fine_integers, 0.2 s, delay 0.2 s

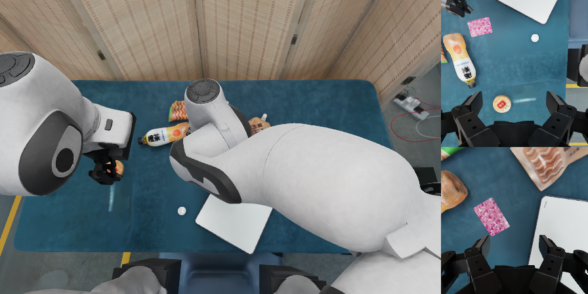R 439 45 139, 1 1 -100, -30 -95 -1, 66. L 332 245 317, 0 -3 -100, -100 0 0, 85. Camera 156 -12 867, 37 3 -93, 5 -100 -1
43919,4518,13928,-30956,4694,-99,6586,33240,24517,31685,22039,-22030,297,8489

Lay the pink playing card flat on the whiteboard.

45966,8694,6953,-31424,461,-64,6600,33239,24517,31685,22039,-22029,297,8488
